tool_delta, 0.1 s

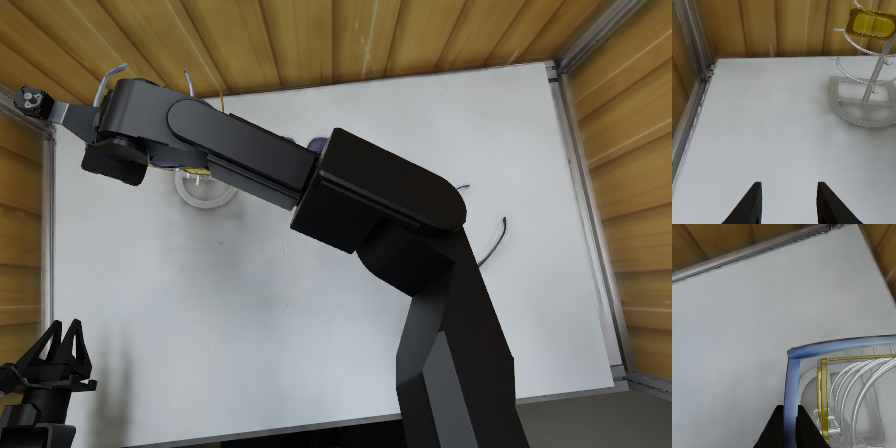R -306 528 191, -59 80 7, 20 5 98, 6. L -415 634 -53, -6 34 94, 100 0 7, 27. Camera 833, 0 99 17, 100 0 0

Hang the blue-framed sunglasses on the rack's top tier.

R494511509499500499494 L500500500500500500501
